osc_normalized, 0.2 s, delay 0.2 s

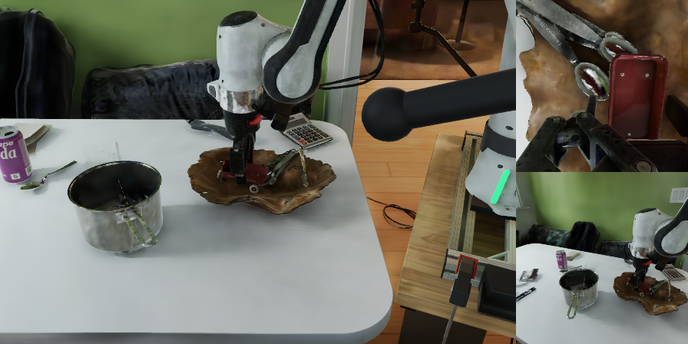R 508 132 48, 1 -6 -100, -23 97 -6, 72. Camera 95 959 631, 35 -77 -53, -91 -42 0

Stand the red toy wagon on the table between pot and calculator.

[0.002, -0.002, -0.002, 0.004, 0.002, 0.003, -0.63]
